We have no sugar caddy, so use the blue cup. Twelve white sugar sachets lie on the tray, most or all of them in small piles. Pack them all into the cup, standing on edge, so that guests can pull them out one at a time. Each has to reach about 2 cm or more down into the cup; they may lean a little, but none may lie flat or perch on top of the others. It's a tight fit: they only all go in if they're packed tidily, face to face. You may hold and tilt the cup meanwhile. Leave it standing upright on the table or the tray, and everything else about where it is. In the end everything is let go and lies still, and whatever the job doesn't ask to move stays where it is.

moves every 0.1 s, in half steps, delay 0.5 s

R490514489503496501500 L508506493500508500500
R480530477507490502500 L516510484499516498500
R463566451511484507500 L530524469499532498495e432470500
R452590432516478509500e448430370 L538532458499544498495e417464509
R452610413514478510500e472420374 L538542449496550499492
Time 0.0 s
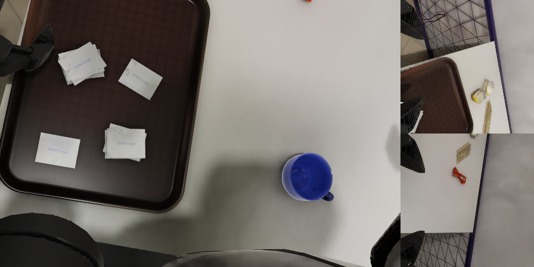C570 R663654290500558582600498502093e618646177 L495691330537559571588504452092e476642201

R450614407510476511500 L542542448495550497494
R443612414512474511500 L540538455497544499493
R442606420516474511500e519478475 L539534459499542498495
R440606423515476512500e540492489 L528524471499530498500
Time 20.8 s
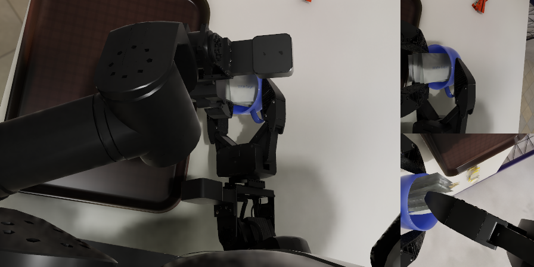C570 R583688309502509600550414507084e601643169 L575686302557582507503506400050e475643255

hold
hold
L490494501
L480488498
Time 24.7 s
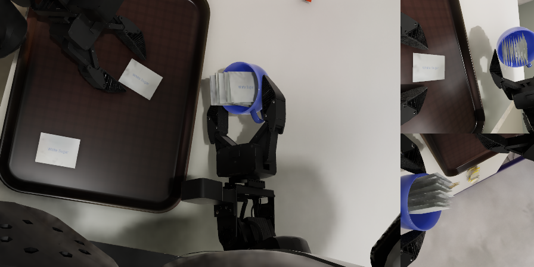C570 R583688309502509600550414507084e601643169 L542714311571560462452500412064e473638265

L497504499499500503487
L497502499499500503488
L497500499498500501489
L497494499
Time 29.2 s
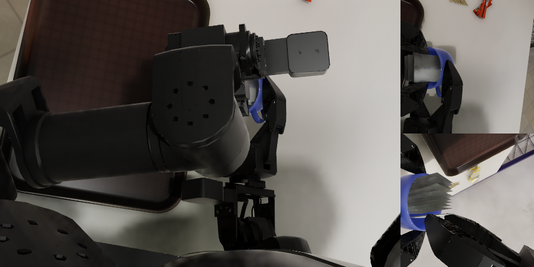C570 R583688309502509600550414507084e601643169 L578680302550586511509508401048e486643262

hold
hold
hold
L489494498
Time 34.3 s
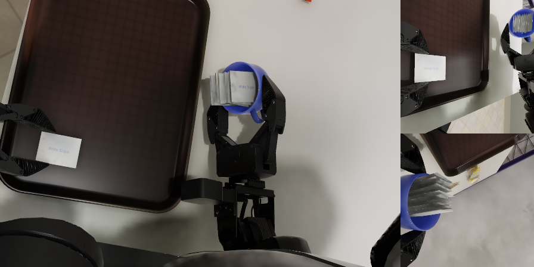C570 R583688309502509600550414507084e601643169 L508708278581557487485499401048e451630213

L501494502
L501494502
hold
hold
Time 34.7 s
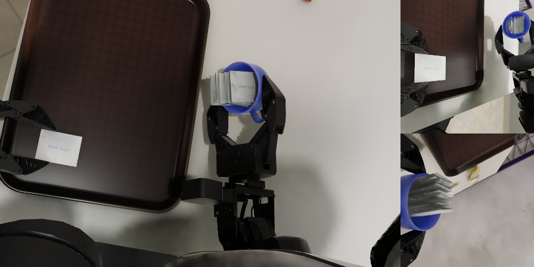C570 R583688309502509600550414507084e601643169 L507704278581557487485500401048e449629211

hold
R500502500 L515492506501498502490
R500504500 L527484512501496504490
R500508500 L561464526505492509490
R501512502e539512516 L586452536506488513490
R501516504e549514519 L607436542508488512490
R495514504 L613436540506488513490
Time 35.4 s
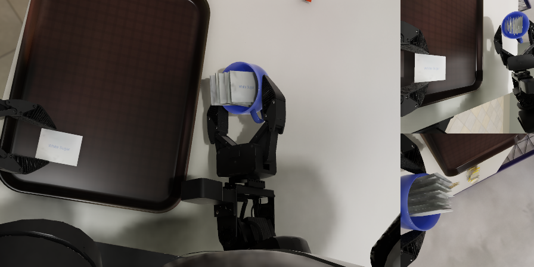C570 R583688309502509600550414507084e601643170 L508704278581557488485500401048e449629211

R494512502 L618430543508488512490
R500516500e529508518 L618428545510488511490
R501510502e539510521 L620430544510488511490
R497504503 L622432541510488511490
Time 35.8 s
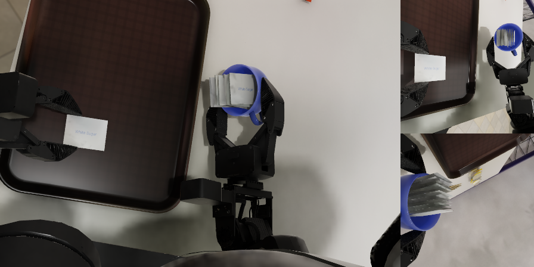C570 R583691309503510599550414507084e605644171 L522697285575565496494500400048e451630209

R495498504 L613450529506494506490
L603470516504500501490
Re530504515 L570490506
Re535506518 L545500502
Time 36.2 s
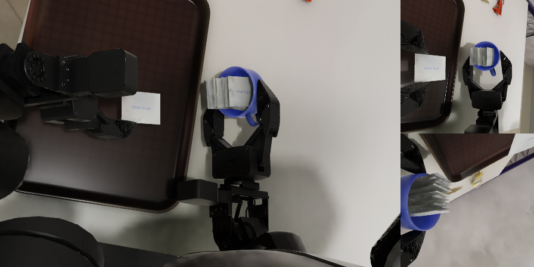C570 R583695309503510599550414507084e610646174 L542685295567574507506505400048e458637217

R497494503 L520502504
L509500501
R504502499 L503500501
hold
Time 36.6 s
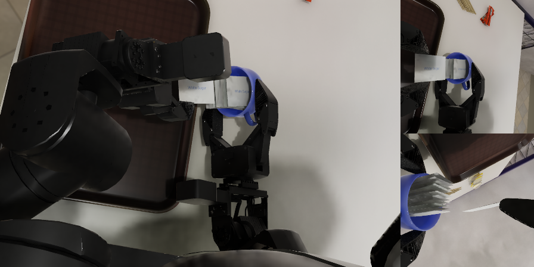C570 R583695309503510599550414507084e613646175 L560679299564576512509508401048e466644232

hold
hold
hold
hold
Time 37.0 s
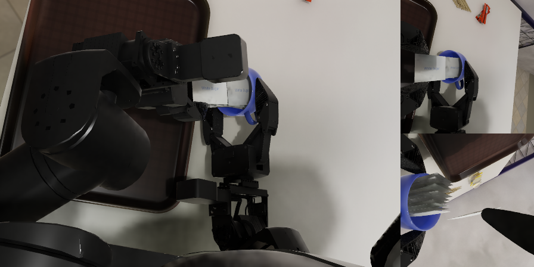C570 R582694309502509600550414507084e615647177 L562679299564576512509508401048e468645234

hold
hold
L508502504499500504490
L516506505499500509490
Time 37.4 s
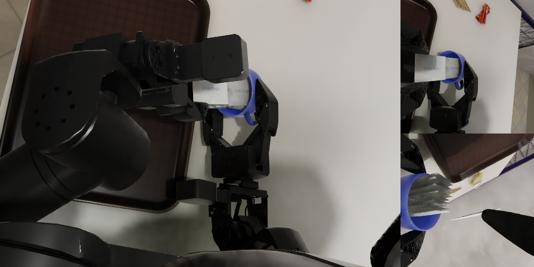C570 R583694309502509600550414507084e616647177 L562679299564576512509508401048e469645235

L531510504498500513490
L539514504498500513490
L544514500499502511490
L540516499499502511490
L538514500499502509490
L536512501499502509490e549508521
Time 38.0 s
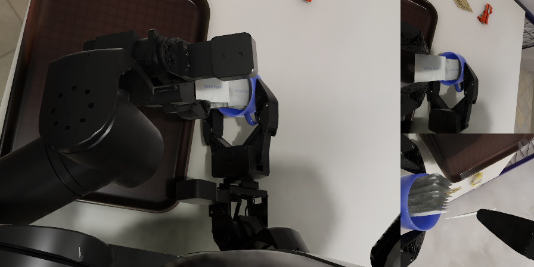C570 R583694309502509600550414507084e616647177 L564680301560579513510508401048e471645239

L530512501499500509490e549508513
L533514497498500507490
L523510499
L515506499
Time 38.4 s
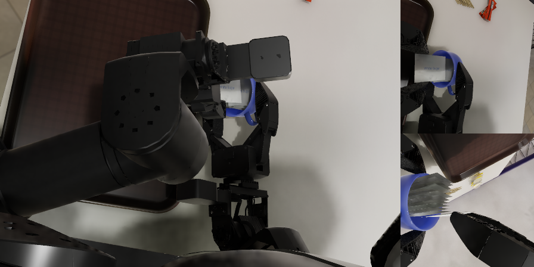C570 R583695309502509600550414507084e616647177 L572684302553584512509509401048e480646250

L504504501
Le512504492
R496498499 Le510504492
hold
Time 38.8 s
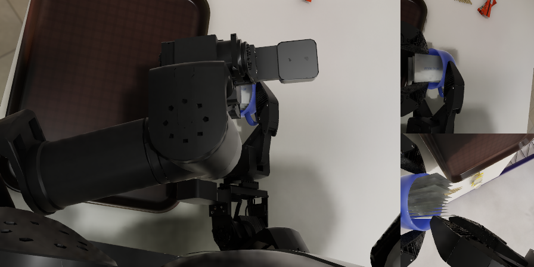C570 R583695309503509600550414507084e616647177 L577685302549586512509509401048e487647254

hold
hold
L499500498498500501514
L500500500498500501509
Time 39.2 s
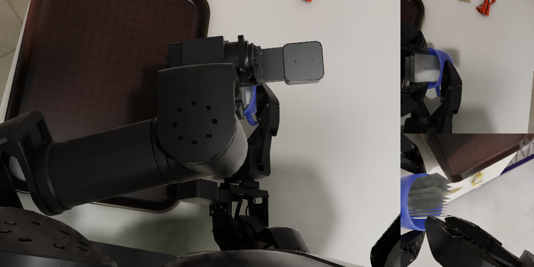C570 R583695309503509600550413507084e616647177 L579686302548587512508509401048e489648254

L500500500500500500512
R508506499e518502511 L500498500500500500507e512506485
R508506499e523502513 L491492497500500500506e503506484
L479488494
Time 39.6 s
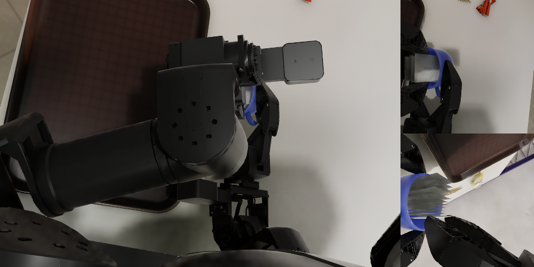C570 R583695309502509600550413507084e616647177 L578686302549587512509509401048e489648253

L454472496
L439460495
R508502493497500505490 L420468495
R515502487495498510490e544494498 L410480495e429490458
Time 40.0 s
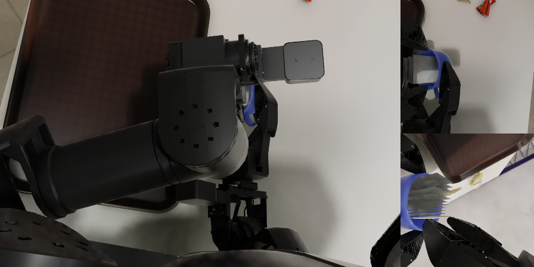C570 R582695309502510600550414507084e617647178 L578686302548587512508509401060e489648252

R530502469491490522490e573480480 L424492494e446494453
R540498455488484534490 L446496495
R555500444486484539490 L472498499
R560504440482482542490 L488498502
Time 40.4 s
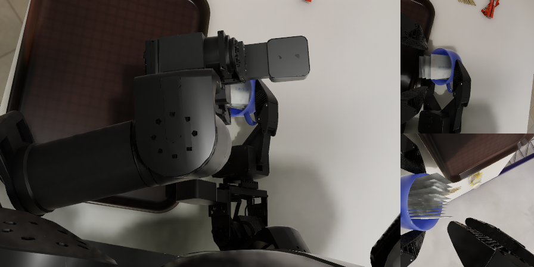C570 R583694309502510600551414507084e621646177 L567680300549587511508508401062e481646251

R562504439482482542490
R564502440482482542490
R562506439482482542490
R564510438482482540490
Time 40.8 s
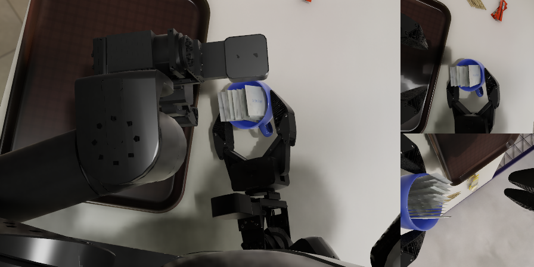C570 R588694303492515598566427517084e633642174 L557679299549587511509508401062e472645246

R563512437480482541490
R564510438480482541490
R559518444481484538490
R552524449484486533490e507500508
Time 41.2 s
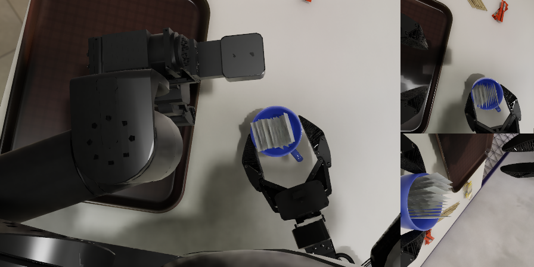C570 R599693291472520594582454534084e650631169 L556679299549587512509508401062e472645245

R534544470489492518490e482524508
R520560489494498506490
R506552500
R507540502
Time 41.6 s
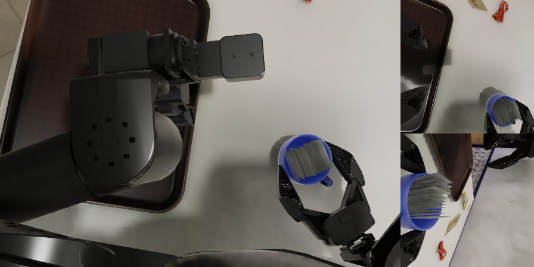C570 R610692279453519586586486550085e660623170 L556679299548587512509509401062e472645245

R505524503
R505516503
R505508503500500500514
R504506501500500500508
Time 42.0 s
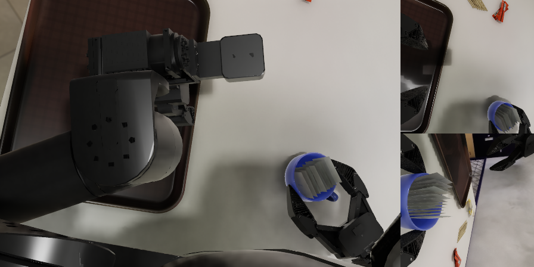C570 R615701273446518582583500555085e658627172 L556679299548587512509509401062e472645245

R504504501498502501507
R504506499
R504508499
R506508498
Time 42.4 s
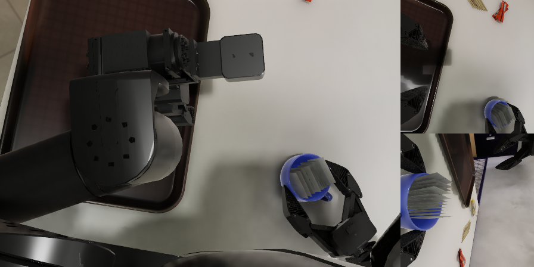C570 R615705273446518582583500555085e654631173 L556679299548587512509509401062e472645245

R504506499
hold
hold
hold
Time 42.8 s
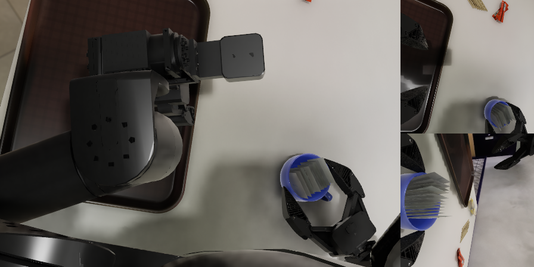C570 R615704274446517582584500555092e654631174 L556678299548587512509509401062e472645245

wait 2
R506498492
R509498484
R520498466
R528496452
R536494444
R537488439
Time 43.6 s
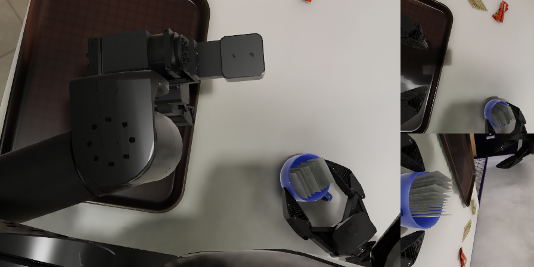C570 R616705273446518582584500554092e654631173 L556678299548587512509509401062e472645245

R540480436
R539474434
R528480451e507474477
R516488465e501486483
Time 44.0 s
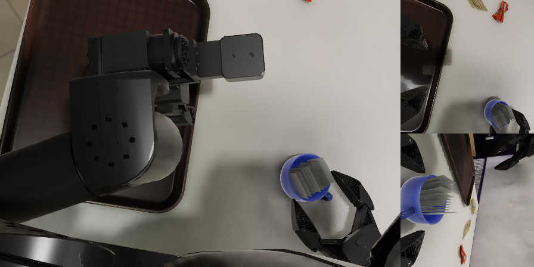C570 R621703266446517583584500554092e656627171 L556678299548587512509509401062e472645245

R508492485
R502496493
hold
hold
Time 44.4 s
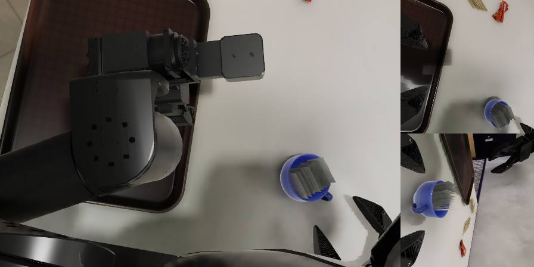C570 R628699254446518582584500555092e659622167 L556678299548587512509509401062e472645245

hold
hold
hold
hold
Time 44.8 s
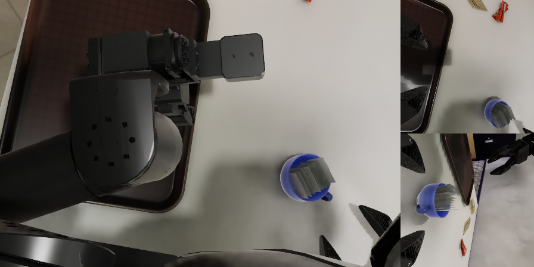C570 R629698252446518582584501554092e659621165 L556678299548587512509509401062e472645245

hold
hold
hold
hold
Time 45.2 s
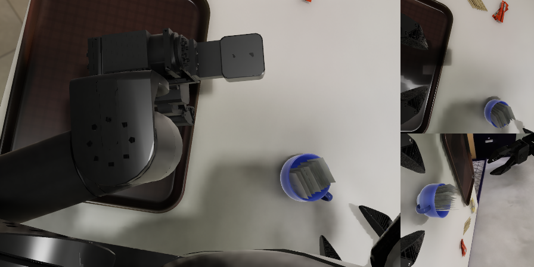C570 R629698252446518582584501554092e659620165 L556678299548587512509509401062e472645245

hold
hold
hold
hold
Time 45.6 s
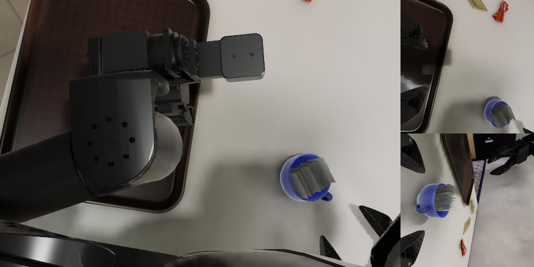C570 R629698252446518582584501554092e659620165 L556678299548587512509509401062e472645245

done
